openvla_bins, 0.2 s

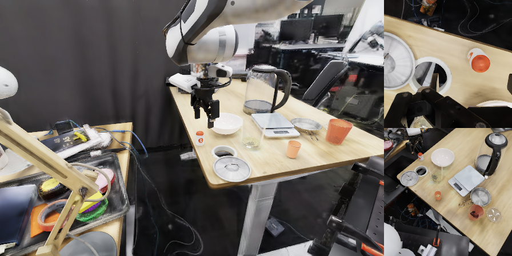R 42 -18 676, 1 89 45, -48 -39 78, 88. Camera 411, -1 -88 -48

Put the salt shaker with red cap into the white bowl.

128 128 128 127 129 128 253
